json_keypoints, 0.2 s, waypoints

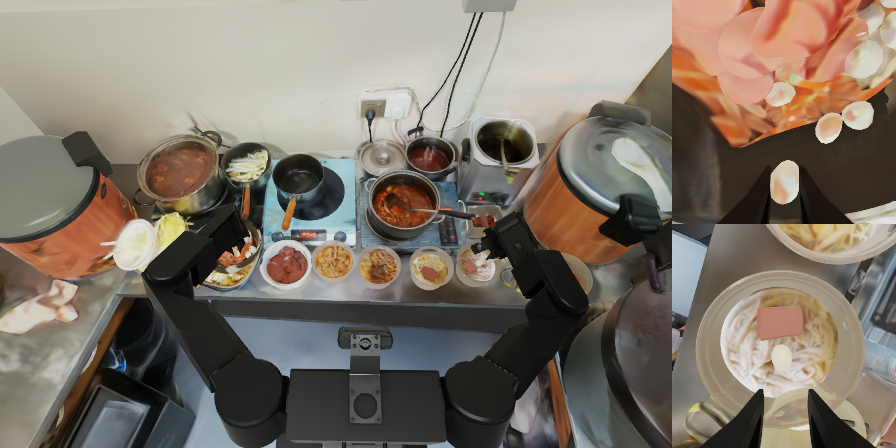R 497 -419 140, 0 17 -98, 92 38 6, 28. L 490 386 146, -20 0 -98, 48 -87 -10, 17. Camera -86 38 1331, 50 2 -87, 2 -100 -1
{"right": {"points": [497.1, -440.1, 257.9, 474.4, -428.3, 138.3, 518.8, -410.2, 141.3]}, "left": {"points": [514.1, 385.7, 263.4, 498.4, 370.1, 144.0, 480.8, 402.3, 147.8]}}

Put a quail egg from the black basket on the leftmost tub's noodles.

{"right": {"points": [497.2, -440.1, 257.8, 474.3, -428.3, 138.1, 519.1, -410.0, 141.1]}, "left": {"points": [514.4, 390.3, 265.2, 497.8, 379.0, 145.7, 481.4, 408.5, 150.0]}}
